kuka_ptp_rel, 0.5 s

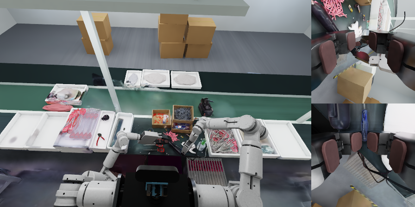R joints 11 73 121 86 -65 37 2, 413 -280 6, 0 1 -100, 72 -69 0, 18. L joints -97 -100 124 -112 -39 76 -51, 468 -120 138, 13 -88 -45, 6 -45 89, 36. Camera -80 15 1358, 62 0 -78, 3 -100 2

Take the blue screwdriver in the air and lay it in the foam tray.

R: PTP_REL {A1 3.32, A2 -1.56, A3 1.45, A4 1.44, A5 1.12, A6 3.21, A7 -1.21}
R: GRIP(17.7)
L: GRIP(36.3)
